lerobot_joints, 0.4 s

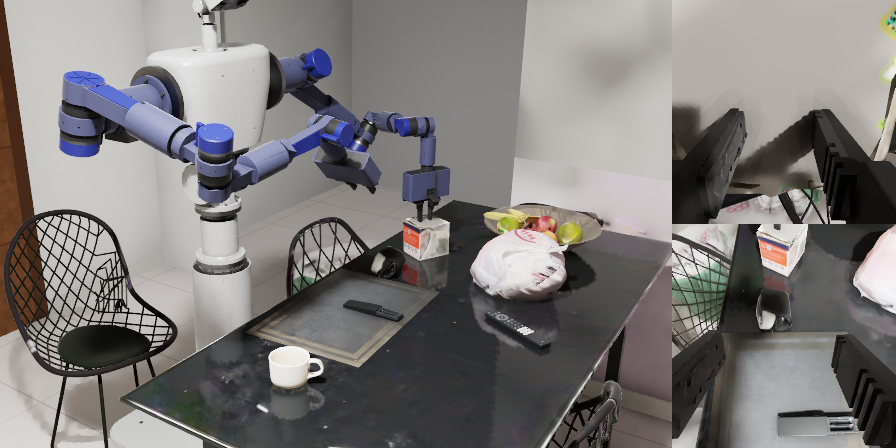R joints -16 91 10 -86 79 54 -8, 359 161 314, 0 72 -70, 100 1 0, 49. L joints 66 40 -56 -109 -54 98 -11, 342 543 119, 0 0 -100, -43 -90 0, 29. Camera 1347 -1410 891, -53 78 -34, 83 56 0
{"right_j1.pos": -16.0, "right_j2.pos": 90.7, "right_j3.pos": 10.2, "right_j4.pos": -86.0, "right_j5.pos": 78.8, "right_j6.pos": 53.6, "right_j7.pos": -7.6, "right_grip.pos": 60, "left_j1.pos": 66.0, "left_j2.pos": 40.4, "left_j3.pos": -56.3, "left_j4.pos": -109.1, "left_j5.pos": -54.3, "left_j6.pos": 98.5, "left_j7.pos": -10.6, "left_grip.pos": 36}

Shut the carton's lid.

{"right_j1.pos": -16.0, "right_j2.pos": 90.7, "right_j3.pos": 10.2, "right_j4.pos": -86.0, "right_j5.pos": 78.8, "right_j6.pos": 53.6, "right_j7.pos": -7.6, "right_grip.pos": 61, "left_j1.pos": 61.6, "left_j2.pos": 39.7, "left_j3.pos": -58.3, "left_j4.pos": -112.0, "left_j5.pos": -58.7, "left_j6.pos": 104.9, "left_j7.pos": -12.3, "left_grip.pos": 87}
